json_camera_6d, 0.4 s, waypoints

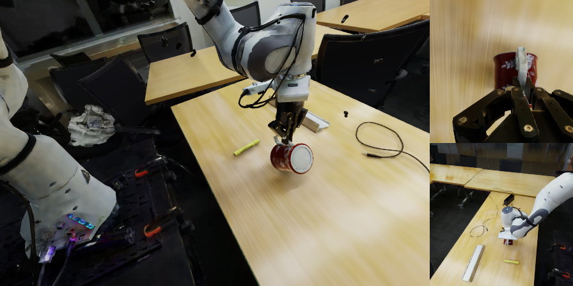R 220 -12 604, 17 76 63, 84 -44 31, 12. Camera 558, -17 -73 -67
{"arm": {"position": [0.220, -0.012, 0.604], "rotation": [-0.512, -0.477, 0.714, 0.842, -0.441, 0.310], "gripper": 0.012}}

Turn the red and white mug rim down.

{"arm": {"position": [0.205, -0.016, 0.624], "rotation": [-0.351, -0.040, 0.935, 0.835, -0.465, 0.294], "gripper": 0.000}}
